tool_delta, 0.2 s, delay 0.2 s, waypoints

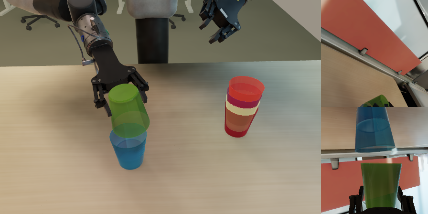R -67 271 371, 43 37 -82, 90 -11 42, 63. L 93 165 452, -50 23 -83, -67 -72 20, 25. Camera 437, 0 61 79, 100 1 0

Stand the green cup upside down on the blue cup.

R509497502503498489479 L500500501500500500501
